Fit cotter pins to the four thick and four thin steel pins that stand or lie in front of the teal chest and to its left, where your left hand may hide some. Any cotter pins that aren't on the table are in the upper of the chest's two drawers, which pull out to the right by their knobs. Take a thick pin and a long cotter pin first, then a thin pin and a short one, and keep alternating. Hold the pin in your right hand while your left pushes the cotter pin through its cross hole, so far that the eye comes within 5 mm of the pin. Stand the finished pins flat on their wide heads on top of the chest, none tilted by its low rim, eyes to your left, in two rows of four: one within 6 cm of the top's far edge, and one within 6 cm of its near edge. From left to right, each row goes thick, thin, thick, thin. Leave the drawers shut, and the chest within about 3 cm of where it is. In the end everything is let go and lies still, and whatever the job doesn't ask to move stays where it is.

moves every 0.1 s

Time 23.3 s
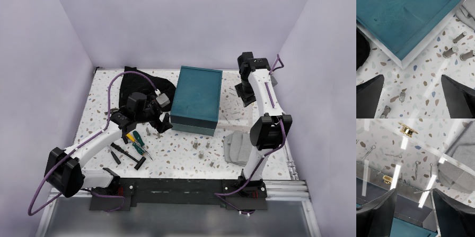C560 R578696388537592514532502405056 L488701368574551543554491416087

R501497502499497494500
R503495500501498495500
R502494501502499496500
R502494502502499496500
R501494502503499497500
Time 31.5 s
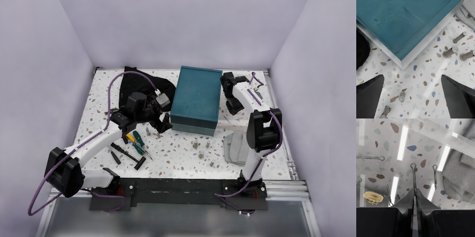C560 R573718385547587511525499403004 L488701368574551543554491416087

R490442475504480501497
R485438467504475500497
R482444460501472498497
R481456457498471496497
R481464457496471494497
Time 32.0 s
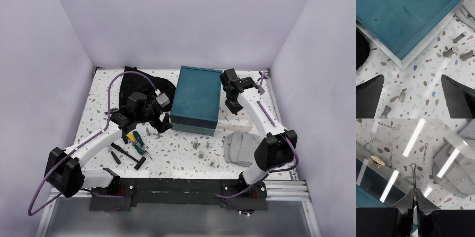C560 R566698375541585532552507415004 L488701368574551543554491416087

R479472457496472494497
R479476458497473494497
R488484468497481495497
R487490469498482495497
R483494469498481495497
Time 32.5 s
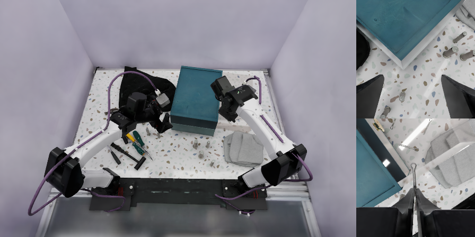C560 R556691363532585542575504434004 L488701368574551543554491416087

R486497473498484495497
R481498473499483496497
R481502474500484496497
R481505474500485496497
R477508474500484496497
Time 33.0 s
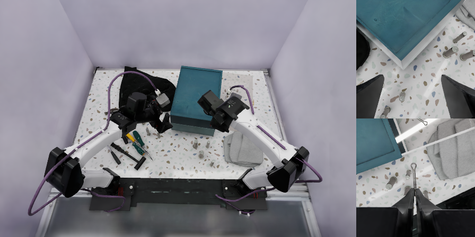C560 R546694352525585547589499454004 L488701368574551543554491416087

R476510477501485497497
R474514478502486498497
R471516478502485500497
R471517480502484501497
R475513485503486502497
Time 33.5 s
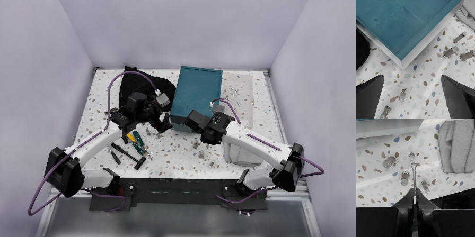C560 R535702342518585550597494476004 L488701368574551543554491416087

R475515485503484502497
R473518485502481502497
R479512489502485502497
R479513490501483503497
R479515489500480503497
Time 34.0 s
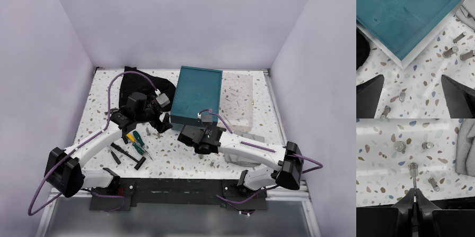C560 R528711336508585553600493496004 L488701368574551543554491416087

R479521486499476503497
R477522483498473503497
R477521485497472504497
R477520487497471504497
R478520488496470504497
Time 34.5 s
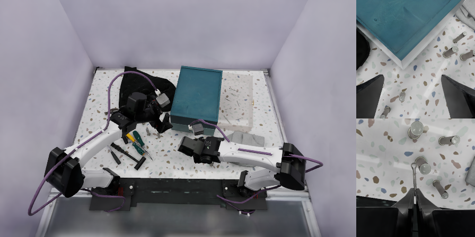C560 R525722331494586550596492525004 L488701368574551543554491416087

R479519488496470505497
R478519488496469505497
R478519488496469505497
R479510491497476505497
R480509493498478506497
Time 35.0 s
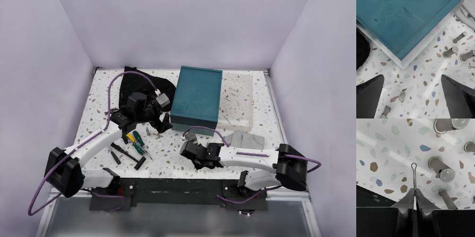C560 R522732327481589541584494553004 L488701368574551543554491416087

R481508494498480506497
R484511493498481505497
R485507495498484504497
R484504496499486505497
R486504498499488505497
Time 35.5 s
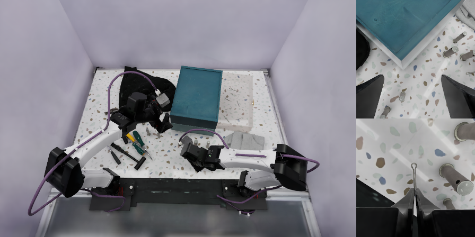C560 R520736325472589536574496567004 L488701368574551543554491416087

R488507497499489504497
R489507497498489504497
R488506498498490504497
R488505499498491504497
R489503500499493504497
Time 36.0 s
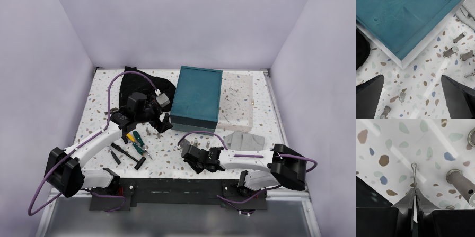C560 R519740324468589532567497574004 L488701368574551543554491416087

R490500501499495504497
R491498501499497503497
R491497501499497503497
R492497501499498503497
R492497501499498503497
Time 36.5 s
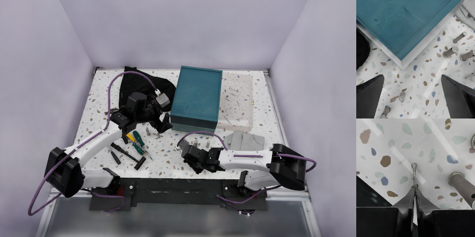C560 R518740324466589531565498576004 L488701368574551543554491416087

R493497501499499503497
R494498501
R495497501
R497498501
R498497501
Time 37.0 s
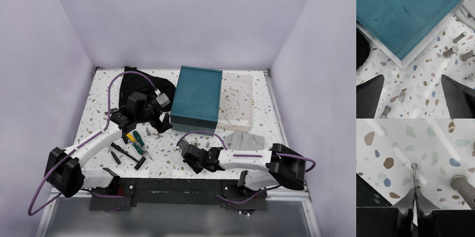C560 R517740324465589530564500576004 L488701368574551543554491416087

R498497501
R498497501
R498497501
R498497501
R498498501
R499498501
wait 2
R500503501
R499507501500500499497
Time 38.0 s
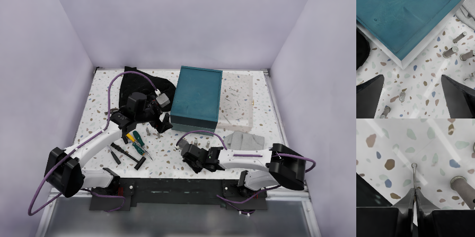C560 R517740324464588530564500576004 L488701368574551543554491416087

R499509501
R500510501
R501508501
R502506500
R503506500
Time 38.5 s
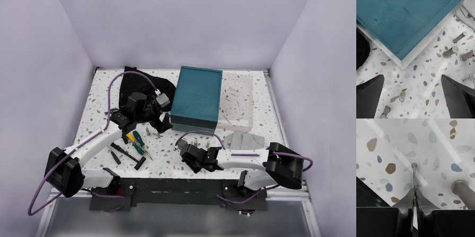C560 R515741325463588530565500576004 L488701368574551543554491416087

R504506499
R505506499499500498515
R505507499499500498515
R505506499499500498513
R504506498
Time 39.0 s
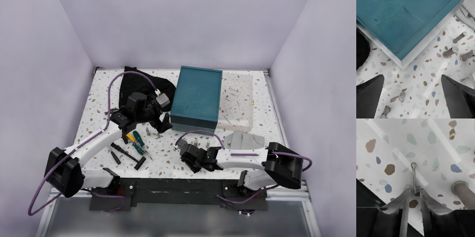C560 R516741325464588530565500576017 L488701368574551543554491416087

R504505498
R504504498
R504503498
R502501499
hold
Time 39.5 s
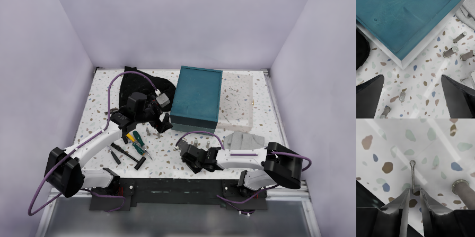C560 R517742325465589530565500576017 L488701368574551543554491416087

R500497500
R500494500
R500491500 L502504490500507500500
R500489500 L504507481501514500500
R501478499501500503500 L508515468501522500500
R503467498501501506500 L510523459501526501500
R501467499502501506500 L509519465501522501500
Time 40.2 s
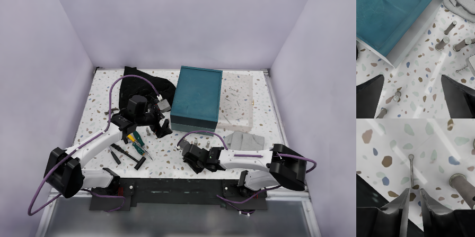C560 R518739324463588530564501576017 L489705361580552531541491409087

R502460501503502507500 L511518466501521501460
R506457503504504506500 L513518466502522500460
R508458503505505506500 L512520467501521501460
R513455511505507505500 L514524467502521501465
R518457518505509503500 L517524470503521501470
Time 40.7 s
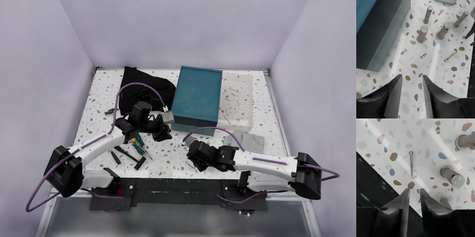C560 R520726325457583535566503575017 L493711351584553514520493402022

R521462520504510500500 L517526471502520501484
R525467525503510498500 L520527472503521501500
R528471528502509497500 L522526474504521500500
R528476529501508496500 L523524476504520500500
R526479529501505498500 L524524474504522501500
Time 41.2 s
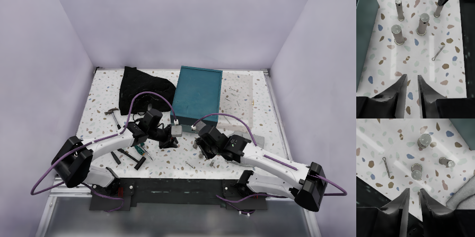C560 R530717336465583543578500563017 L500721342583556496498496400014

R524482528502503500500 L525524474504524501500
R516485520 L519516480503519500500
R512484517503499503500 L520511482503521499500
R507482516505498504500 L522504484504522497500
R504482513505498505500 L524505480503527498500
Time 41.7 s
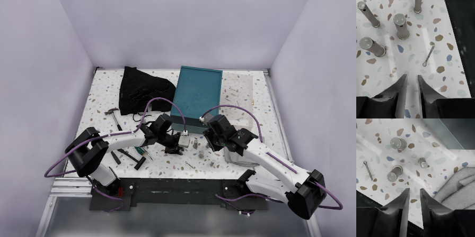C560 R539716344469584545581499558017 L507729336578559479475499403014

R500483510505498504500 L520510474502529501500
R494484504504497504500 L514513474501528502500
R493485504504497504500 L510512475500526502500
R493485504504498504500 L506511477499523502500
R494485504504499504500 L502507481498516501500
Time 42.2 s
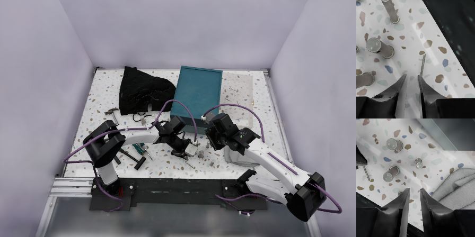C560 R539715345467583545580499560017 L513735331568563461449501414014

R494486504503499503500 L500506484498513500500
R496490503503500502500 L499505485497511500500
R497495502 L500507486497510500500
R499500500 L501507487497510500500
L501506487497509500500
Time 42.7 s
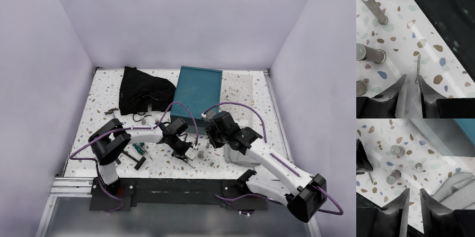C560 R538712346465581548580500560017 L513738329563564456441502419014

L502505488497509499500
L502503489497507499500
L501500489496506499500
L501498490496505499500
L501497490496504500500
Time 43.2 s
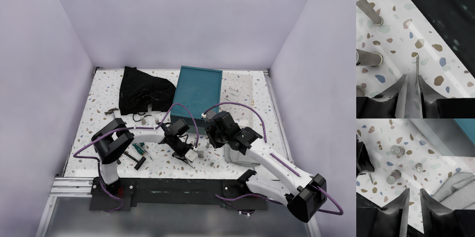C560 R538712346465581548580500560017 L514740328561564454438503422014

L500497491496504500500
L500498490495503500500
L500498492496503500500
L499499494497502500500
L499499496
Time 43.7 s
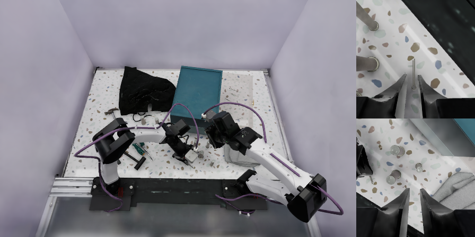C560 R538712346465581548580499560017 L514739326560562450436500423014

hold
hold
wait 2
L498501503
L495502506
L494504507
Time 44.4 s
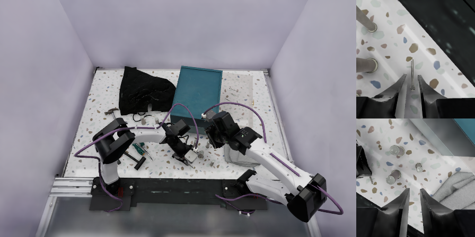C560 R538712346465581548580499560017 L513739325560562449435500424014

L492505507500501500500
L493508507
L493509507
L495511505
L497512504
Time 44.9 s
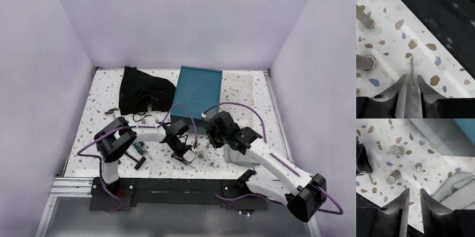C560 R538712346465581548580499560017 L512741326559562448433501426014

L497511504
L496509503
L496508504
L495508504
L495508504
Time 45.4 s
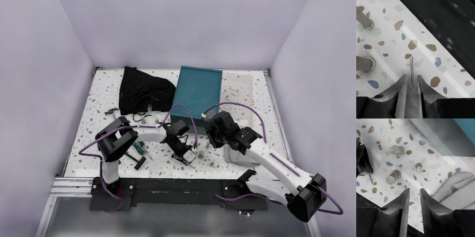C560 R538712346465581548580499560017 L513742326559561447433501426014

L495508504
L495508504
L495508503501499502500
L495508502502499503500
L495508502502499503500
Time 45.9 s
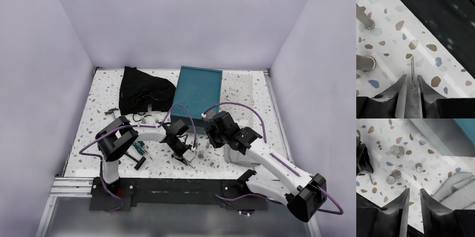C560 R538712346465581548580499560017 L513742326560559446433501426014

L495508502502499504500
L495508502502499504500
L495508502502499504486
L495508502502499504486
L495508503503499504493
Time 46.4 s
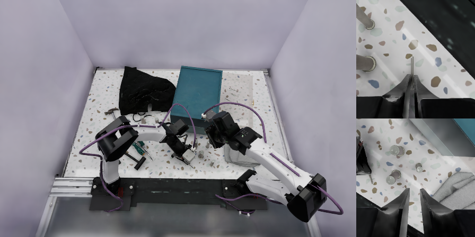C560 R538712346465581548580499560017 L513742326560559446433500426003

L495508503503499504500
L495508503503499504500
L495508503502499504500
L495508503502499504498
L495508502503499504498
L495503502503499504498
L495498503502499504498
L490487503501495504498
L485477504499490504498
L475469507496483504498
L468463507492478503498
L466463507489476501498
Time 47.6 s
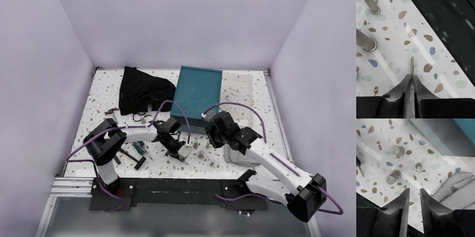C560 R538712346465581548580499560017 L505736329566560455445497416003

L465467506487475500498
R487500502501500502517 L465470504485476499498
R474500505502501503517 L466470504485476497498
R462500510503504504512 L470469504485479496498
R457497515504509506500 L472470502486481495498
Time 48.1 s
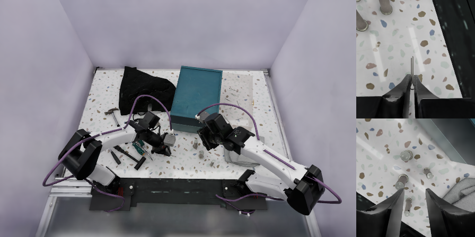C560 R531714346464581546579500561034 L490729335578556472476486404003

R458492520505512507500 L476473499486485496498
R457489522506514508500 L474476497486486496498
R457488523507515508500 L473476497486487496498
R456490522506515508500 L471476498486487496498
R457490521506514507500 L470474499486487495498
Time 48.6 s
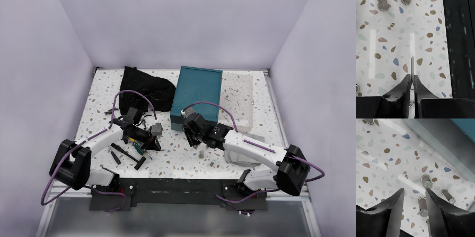C560 R514714351466577553585502552034 L478723340584552484498475403003

R457489522506514507500 L470473499486488495498
R458488521506513507500 L471470501488489494498
R458488521506511506500 L471466505490489494498
R459488520506510505500 L471464507490490493498
R460489520506509503500 L472466506490490494498
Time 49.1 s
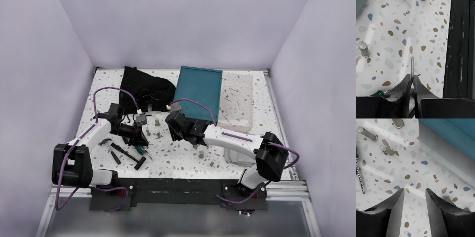C560 R496712358467573560590504544034 L463718345586550496517462409003

R460492521505507502500 L473468505489490494498
R461496522504506501500 L475469503489489494498
R464499522503505500500 L476469504489489494498
R466504523502504499500 L477470505490488494498
R468507523501503499500 L479470506490487494498
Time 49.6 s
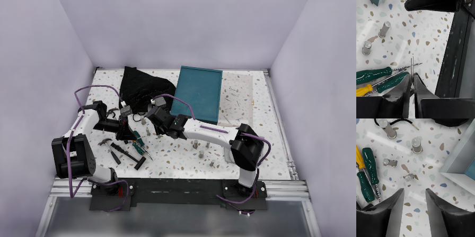C560 R478712366468570564591505540034 L450712350587549505532451419003

R470510523500502498500 L480471506490487495498
R472514523500502497500 L481472507490487495498
R472516523499501496500 L482474507490487496498
R473517522499500496500 L483476507489486496498
R477519519499500495500 L484477506489486497498
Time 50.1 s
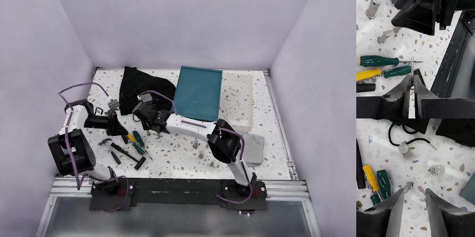C560 R463718374467569564591506540034 L441707355586548517545444431003

R483518516499500495500 L486479505488486497498
R489516513499499495500 L488481504489488497498
R493513511500499495500 L491483503490490497498
R498509509500499495500 L494484501492492497498
R499508507500499496500 L495485501492492497498
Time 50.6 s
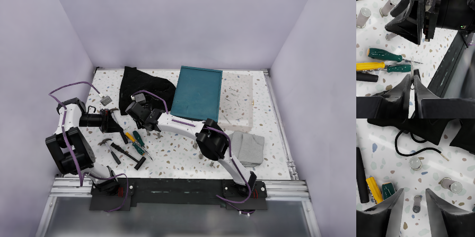C560 R455723378468570564591504541034 L436705357584548524553437443003

R501508506500500496500 L495485500493492497498
R501509505500500496500 L495484501494492496498
R500509505500500496500 L495485501494492496498
R500509505501500496500 L496484502494493496498
R500508505501500495500 L497484502495493496498
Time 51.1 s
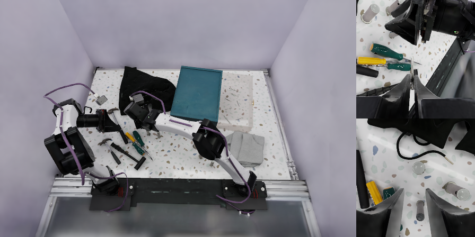C560 R453726380468570564591504541034 L433704358583548529556433451003

R502507504501500496500 L498484502496494496498
R504504504501500496500 L500485501497495496498
R507503503501500496500 L502485501498497497498
R506502503501500496500 L503485501499498497498
R506502503501500496500 L503485501499498497498
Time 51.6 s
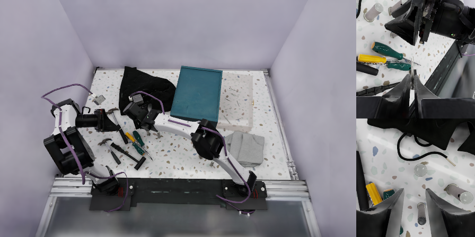C560 R452727380468570564591504541034 L431704358582548531557431455003

R506501503501500496500 L503485501499498497498
R507502503501500496500 L503487500500499497498
R506502503501501496500 L504490499
R505501502 L504493499
R503501501 L502495500
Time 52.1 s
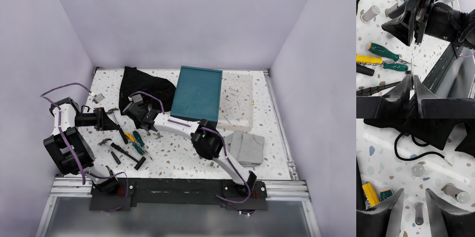C560 R453727380471571564591500541034 L432701358583547531556429457003

R502501500 L501497500
L500498500
hold
hold
hold
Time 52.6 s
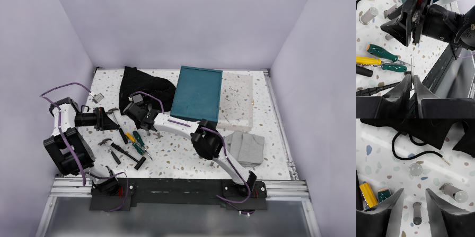C560 R454728380472571564591499541034 L432700358583546531556429456003

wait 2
R498503505
R498508511
R496512514
R497514516
R497513518
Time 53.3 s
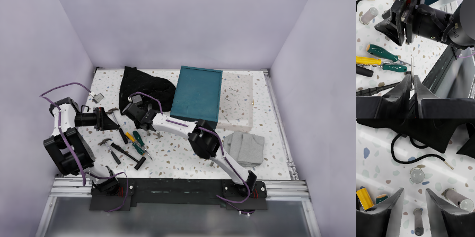C560 R453732383473572564591498541034 L432700358583546531556429456003

R496511519
R494509517
R493508516500500503500
R494505511500499503500
R495501507500499503500
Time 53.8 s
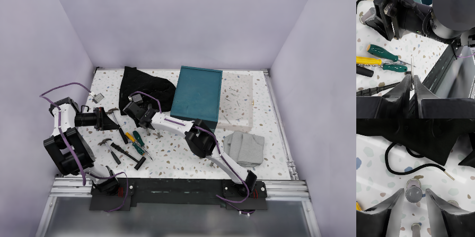C560 R452736387474571565592497540034 L432700358583546531556430456003

R497498505500499503500
R497496505500499504500
R497496505500499504500
R497497504499499503500
R499498503
